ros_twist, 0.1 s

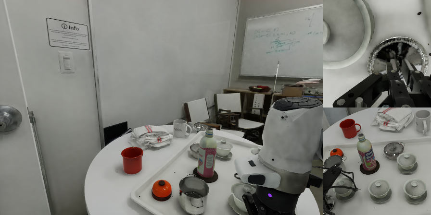R 407 222 31, -1 0 -100, -97 26 1, 11. Camera 425 611 435, 61 -75 -26, -77 -64 2

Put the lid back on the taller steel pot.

twist: {linear: {x: 0.000, y: 0.000, z: 0.000}, angular: {x: 0.00, y: 0.00, z: 0.00}}
gripper: {position: 0.000}
